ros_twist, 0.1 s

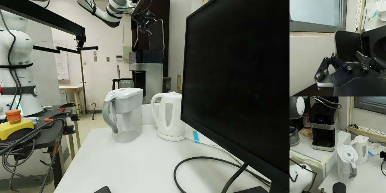R 767 77 513, 81 -20 -56, -55 9 -83, 80. Camera 364 -817 221, 34 92 -19, 94 -34 0

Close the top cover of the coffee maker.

twist: {linear: {x: -0.077, y: -0.016, z: -0.025}, angular: {x: -0.02, y: -0.07, z: -0.15}}
gripper: {position: 0.080}
